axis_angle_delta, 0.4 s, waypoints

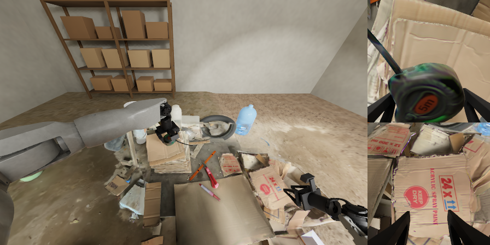R 431 -463 118, 74 20 -64, 26 -97 0, 45. L 656 152 248, 4 -4 -100, -52 85 -5, 78. Base. Camera 153 61 727, 81 1 -58, 1 -100 0

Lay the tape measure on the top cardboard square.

right position: 0.0 0.0 0.0; rotation: -0.90 0.01 0.43 0.1; gripper: 4.6
left position: 2.0 3.4 -1.0; rotation: -0.48 -0.73 0.48 0.6; gripper: 3.7
base: 0.0 0.0 0.0
